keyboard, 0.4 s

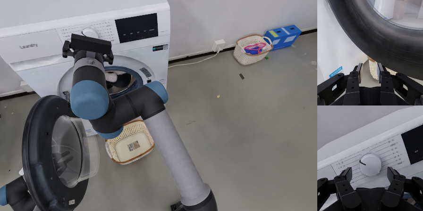R -225 376 458, -28 22 93, 90 39 17, 66. L -485 929 236, 69 27 68, 70 0 -71, 28. Camera 1196, 0 86 51, 100 0 0

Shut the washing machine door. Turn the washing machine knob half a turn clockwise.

R> a5 f5 w16 i1 q1 l4 x1 L> d22 r1 w4 x1
